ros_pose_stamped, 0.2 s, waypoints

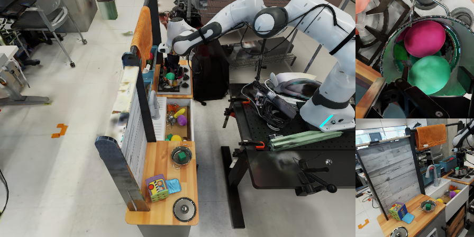R 670 -386 86, 5 5 -100, -64 77 0, 75. Camera 620 634 895, 1 -64 -77, -100 -3 1
pose: {position: {x: 0.6697, y: -0.3863, z: 0.0855}, orientation: {x: -0.339, y: 0.940, z: 0.013, w: 0.033}}
gripper: {position: 0.0750}

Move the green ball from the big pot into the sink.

pose: {position: {x: 0.6786, y: -0.3861, z: 0.0798}, orientation: {x: -0.338, y: 0.940, z: 0.016, w: 0.043}}
gripper: {position: 0.0747}
